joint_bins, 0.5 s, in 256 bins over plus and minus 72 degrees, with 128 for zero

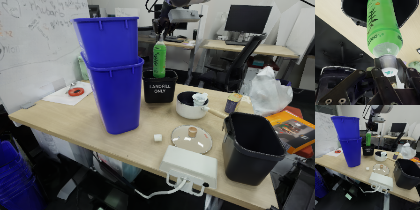R joints 4 42 -5 -65 -3 137 10, 875 -8 352, 51 -8 -85, 16 99 0, 29. Camera 258 510 469, 65 -54 -53, -62 -78 3

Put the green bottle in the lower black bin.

128 135 127 121 128 142 129 1
